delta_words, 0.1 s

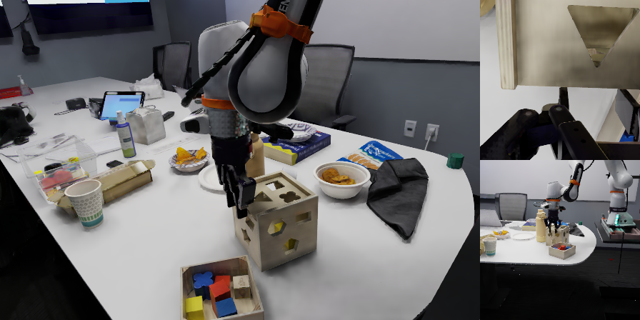R -35 353 531, -1 100 1, 44 1 -90, 45. Camera 481, -3 42 91, 100 8 0

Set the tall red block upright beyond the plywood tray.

R left 1 up 30 near 10 tipaway 0 close 1
